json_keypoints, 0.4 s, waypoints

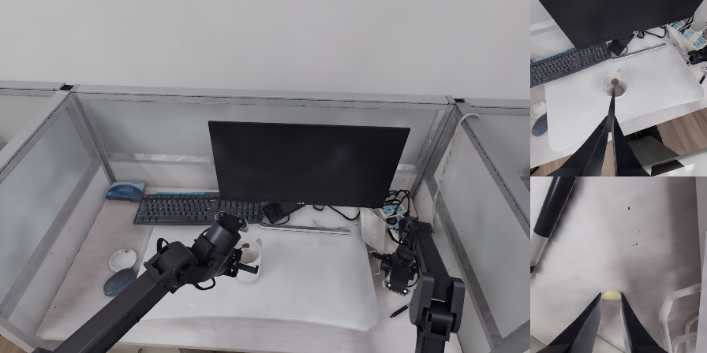R 463 -349 13, -3 6 -100, 28 96 5, 27. L 307 128 303, 62 -14 -77, -22 -97 0, 9. Camera -114 0 1009, 70 7 -71, 11 -99 0
{"right": {"points": [466.5, -356.1, 132.9, 456.0, -371.0, 12.0, 469.2, -326.3, 14.4]}, "left": {"points": [232.8, 145.1, 396.1, 303.9, 114.0, 303.5, 310.4, 142.5, 303.5]}}

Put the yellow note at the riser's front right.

{"right": {"points": [466.3, -356.7, 138.6, 456.6, -369.5, 18.0, 468.3, -330.5, 19.8]}, "left": {"points": [232.7, 145.2, 396.2, 304.8, 118.5, 303.6, 309.3, 138.0, 303.6]}}
